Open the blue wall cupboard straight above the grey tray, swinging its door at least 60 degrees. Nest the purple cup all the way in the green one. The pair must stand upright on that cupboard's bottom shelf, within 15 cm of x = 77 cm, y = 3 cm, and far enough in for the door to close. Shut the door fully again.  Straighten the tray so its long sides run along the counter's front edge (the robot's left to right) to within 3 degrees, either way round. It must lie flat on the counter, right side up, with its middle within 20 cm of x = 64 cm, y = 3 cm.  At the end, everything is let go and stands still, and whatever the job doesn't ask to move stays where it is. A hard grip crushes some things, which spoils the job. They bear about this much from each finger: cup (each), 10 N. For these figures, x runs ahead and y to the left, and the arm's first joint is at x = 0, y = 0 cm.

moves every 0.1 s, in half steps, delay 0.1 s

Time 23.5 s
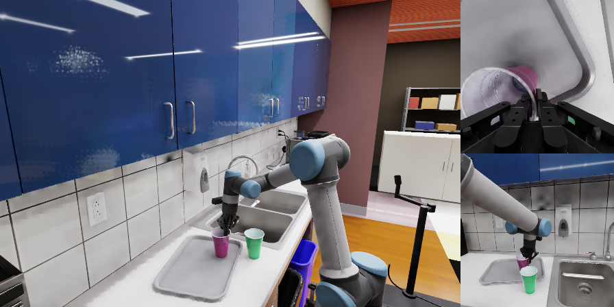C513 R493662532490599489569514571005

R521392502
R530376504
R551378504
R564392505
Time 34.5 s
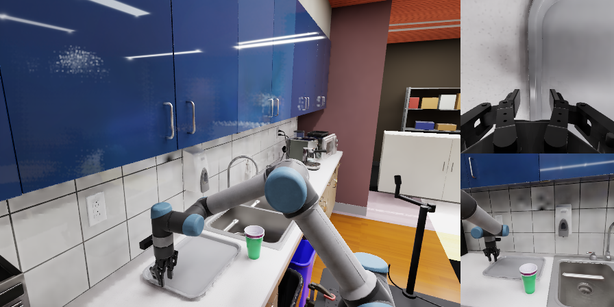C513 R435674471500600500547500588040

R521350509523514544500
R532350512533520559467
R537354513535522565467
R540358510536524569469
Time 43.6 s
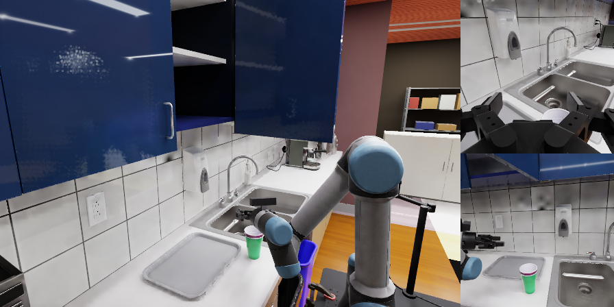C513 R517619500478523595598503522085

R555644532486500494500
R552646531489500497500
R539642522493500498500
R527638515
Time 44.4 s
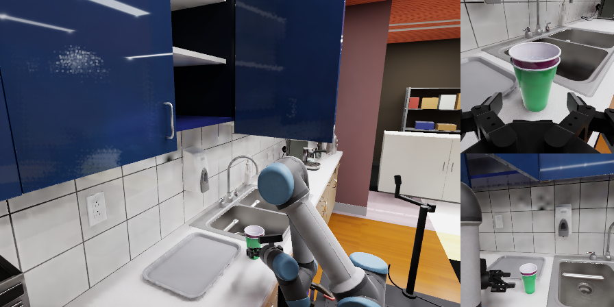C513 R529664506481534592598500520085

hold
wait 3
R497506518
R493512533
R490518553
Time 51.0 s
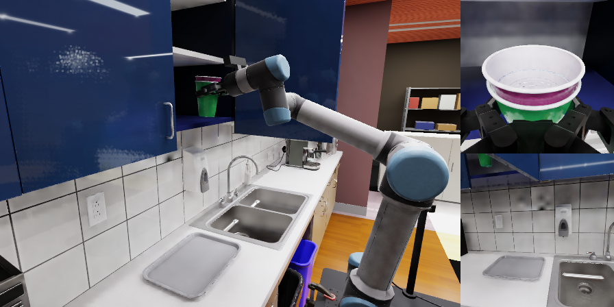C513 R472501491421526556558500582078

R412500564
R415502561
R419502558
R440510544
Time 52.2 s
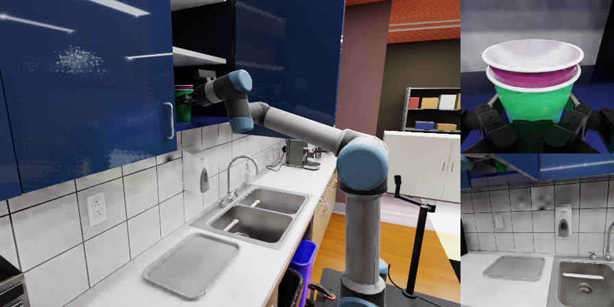C513 R448511508421526556558500582078

R504504499500500500507
R503496497500500500506
R503496497
R503496497
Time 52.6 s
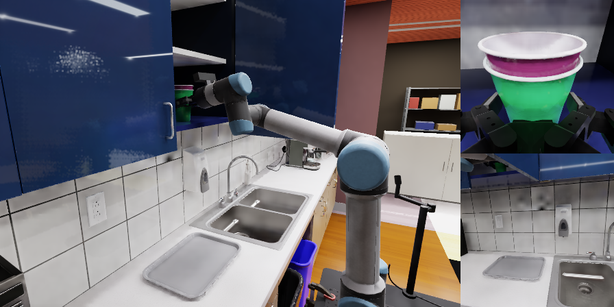C513 R448512508421527556558500582085

R504496499
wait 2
R517498487
R533498476
R562498456
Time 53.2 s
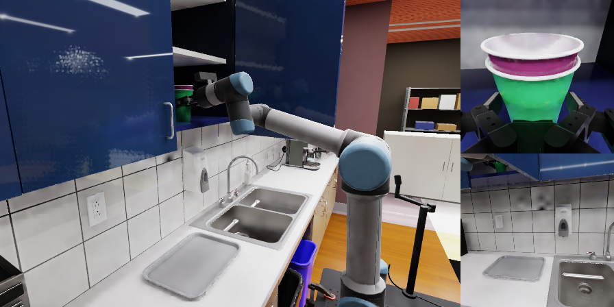C513 R450512507421526556558500582085

R578496445
R593496432
R595496432
R593498432
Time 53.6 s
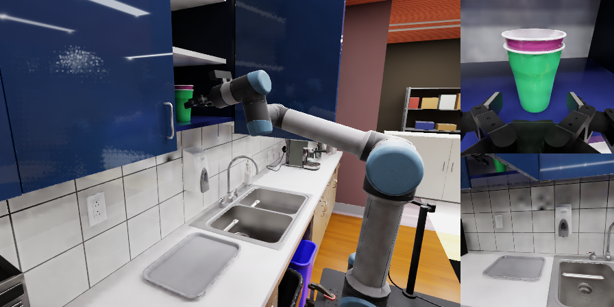C513 R464511497421526556558500582085

R588498436
R568498452
R549500466
R520502484
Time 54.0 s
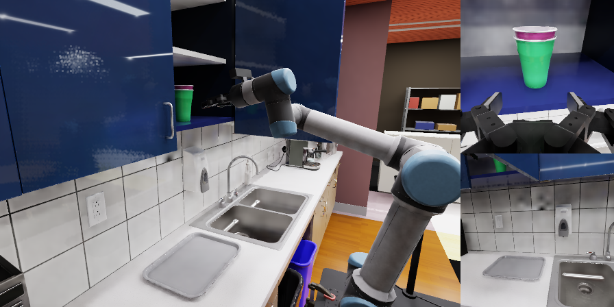C513 R479510486421526556558500582085

R508502492
hold
hold
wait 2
R504520501508502506460
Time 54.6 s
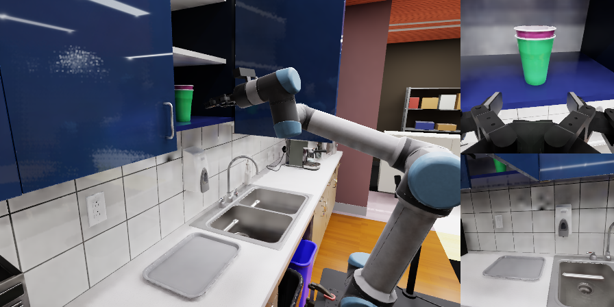C513 R481510485421526556558500582085

R511540503516502512460
R528574505531504522460
R537594506539504529460
R550614509550506536467
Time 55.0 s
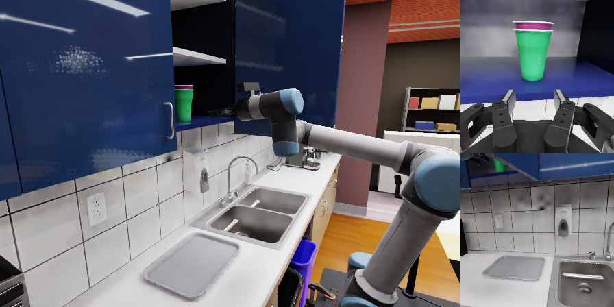C513 R484520485420511559559496580047

R538576508536504523476
R541580511538506525491
R527550509525504516500
R556574522542510524500
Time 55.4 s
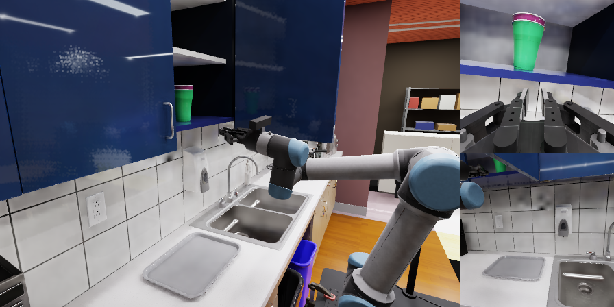C513 R491535486423482561563487576018

R576570533553516525500
R565566532545514519500
R575546539546520514500
R598536552552526517500
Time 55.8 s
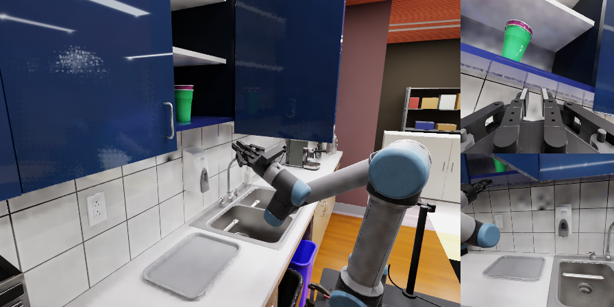C513 R503546491432455558572476566018

R632542571566536521500
R633536573563536518500
R630526580549530513500
R628520585541524511500
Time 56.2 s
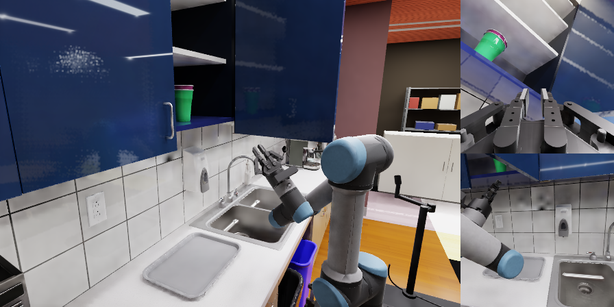C513 R526552502450427547586465538018

R621510591522514506500
R616504596514508504500
R604494589
R595488579
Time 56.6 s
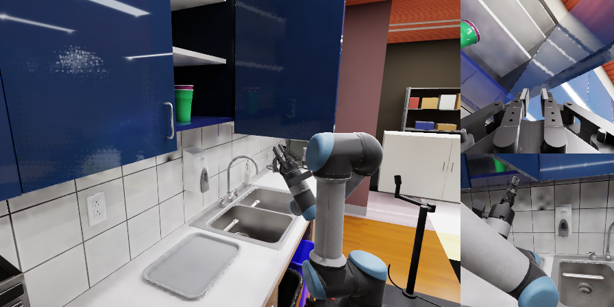C513 R548554519457418539590465525018

R566470552
R544454531
R515444502
R504444491
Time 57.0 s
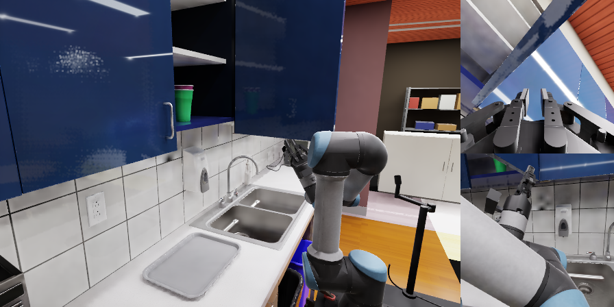C513 R559548528458418539590465525018

R495458481
R490472480
R487490477
R487496475501500498500
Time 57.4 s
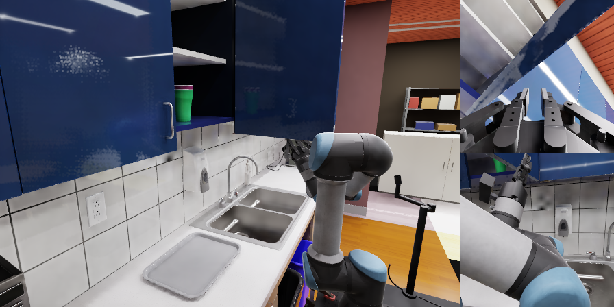C513 R558541525458418539590465525018

R486500471
R485498469
R480500460501500498500
R477500455503500497500
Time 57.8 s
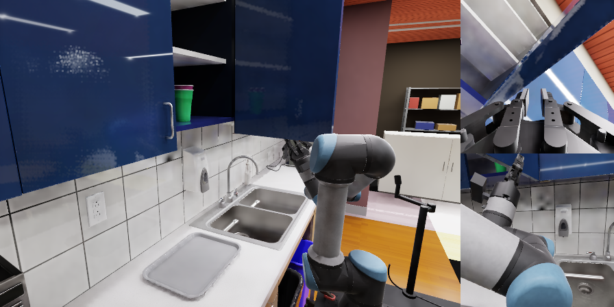C513 R556540520457419539590464525018

R468500445505498496500
R462500440
R454500434503498495500
R448500432503500495500
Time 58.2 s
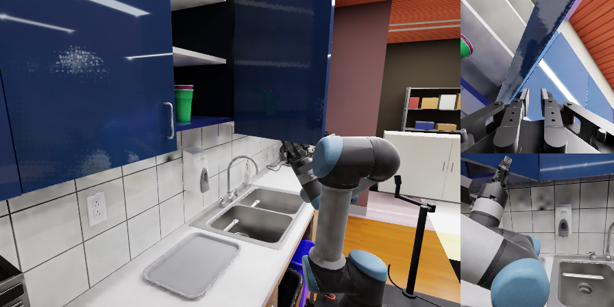C513 R550540510455418536589462525018

R438500428507500494500
R430500428507502494500
R422500430508504492500
R415502434510508491500
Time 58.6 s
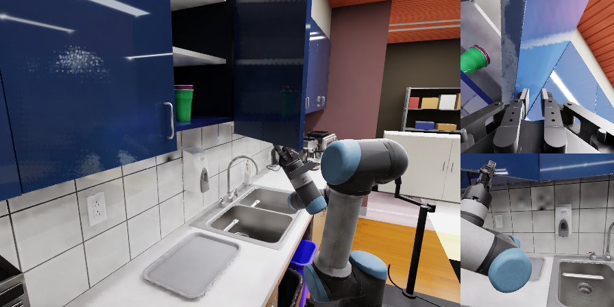C513 R538540497452419534588458523018

R411502442511514489500
R406502447513518488500
R405502456515522486500
R402502461517522485500
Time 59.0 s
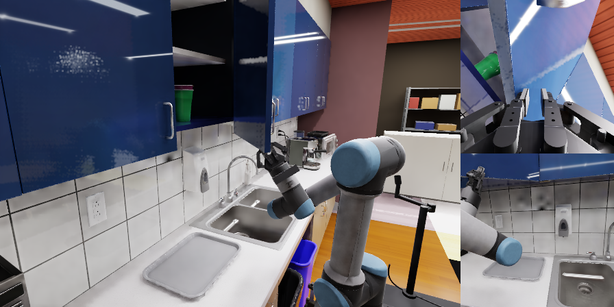C513 R522540486449420532586450511018

R405502471517524485500
R406502476517524485500
R410502484517524487500
R414502489515522487500
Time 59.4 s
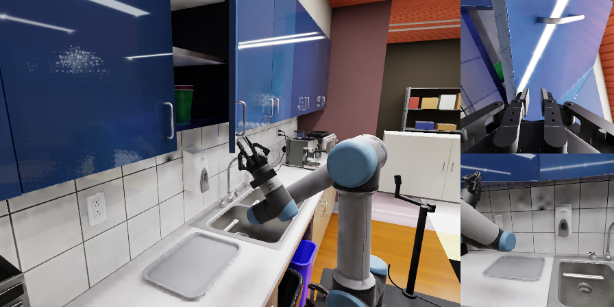C513 R505540480447421531581442493018

R421504493513518488500
R425504498513518488500
R434504500512516490500
R438502503510514491500
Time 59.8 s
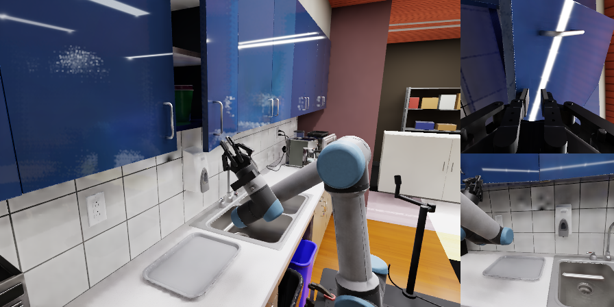C513 R491540479445422531575438478018

R447504504508512492500
R450504506509510493500
R456504506507506496500
R460504507503504497500
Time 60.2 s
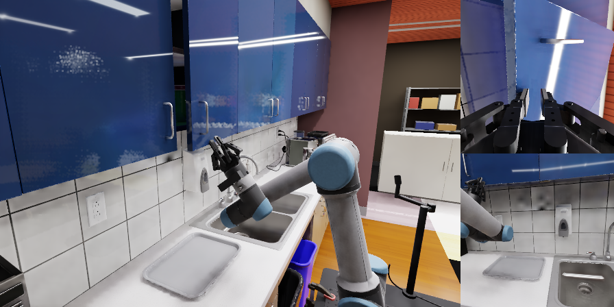C513 R482540479444423530571437469018

R467504507
R471504506
R472504506
R474504505
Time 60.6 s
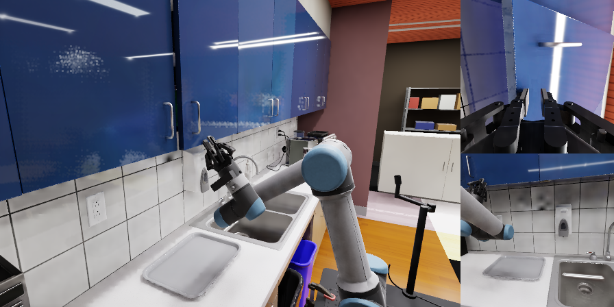C513 R476540480444423530570436467018

R479504506
R481504507
R487504506
R492504502
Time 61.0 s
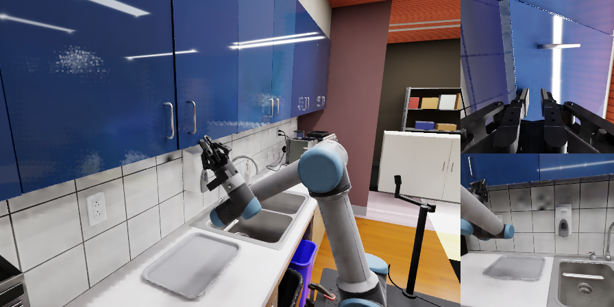C513 R473540481444423530570436467018

R496504501
R496504501
R496504501
R496504501
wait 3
R513510494
R525518487
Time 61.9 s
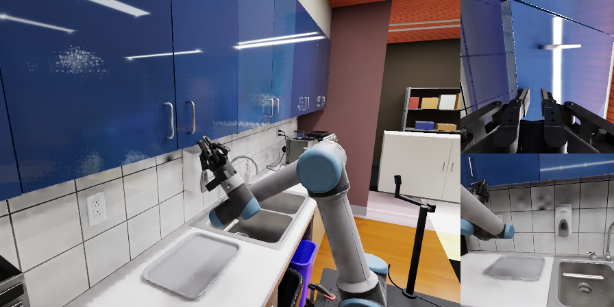C513 R472541481444423530569436467018

R547532476500498500540
R560538469500498500540
R569540464500498500540
R569538464501500502540
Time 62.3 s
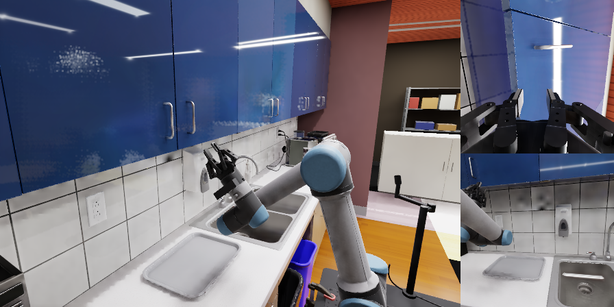C513 R480547477443424530569435468039

R556528472501500502540
R544520479501500502527
R524506489501500502515
R513500494
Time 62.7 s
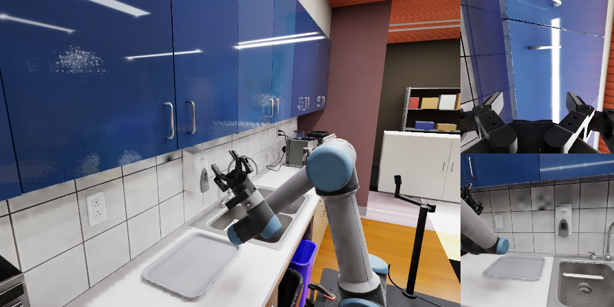C513 R489553473443424530569435468084

R506496498
R504496499
R504496499
R504498499
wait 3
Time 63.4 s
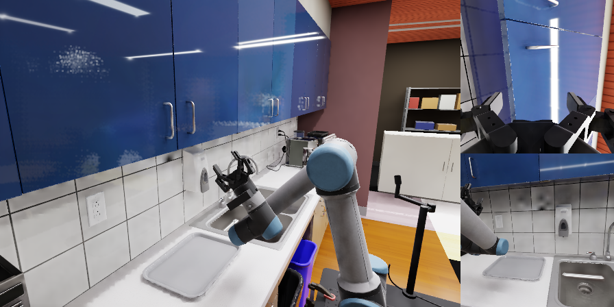C513 R490553472443423530570436468085

hold
hold
hold
hold
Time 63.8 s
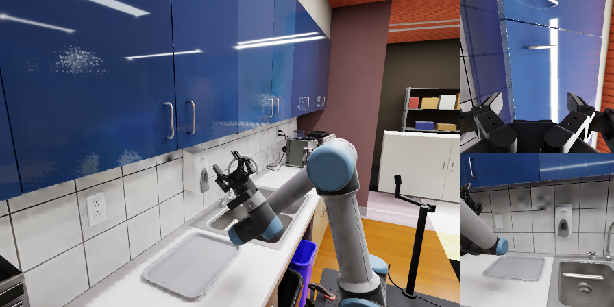C513 R490553472443423530570436468085

hold
hold
hold
hold
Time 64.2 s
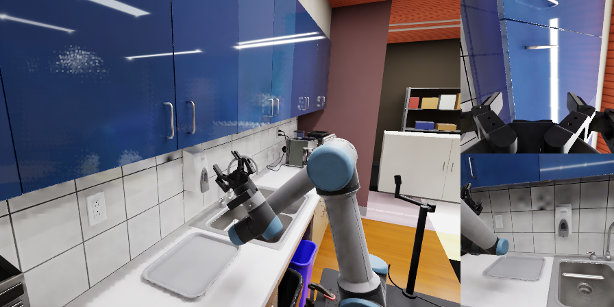C513 R490553472443423530570436468085

hold
hold
hold
hold
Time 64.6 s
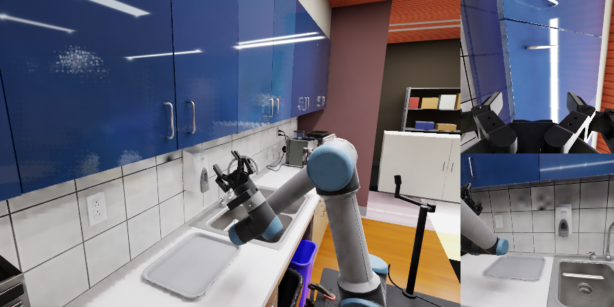C513 R490553472443423530570436468085

done
